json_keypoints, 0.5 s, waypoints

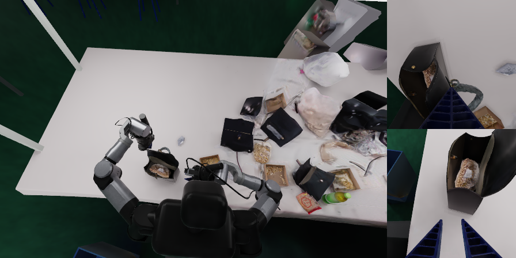R 266 68 187, 0 77 -64, 100 0 0, 30. L 428 319 230, -1 0 -100, 90 -44 -1, 0. Camera 18 12 1338, 46 2 -89, 7 -100 1
{"right": {"points": [266.5, -23.9, 263.9, 241.5, 67.9, 186.8, 291.1, 68.1, 186.8]}, "left": {"points": [429.2, 319.1, 350.3, 437.3, 314.5, 230.2, 419.4, 323.4, 230.3]}}

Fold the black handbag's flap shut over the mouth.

{"right": {"points": [266.7, -23.9, 264.2, 241.4, 68.0, 187.0, 291.7, 68.1, 187.1]}, "left": {"points": [358.7, 342.0, 330.0, 366.5, 337.4, 209.9, 348.7, 346.4, 210.1]}}
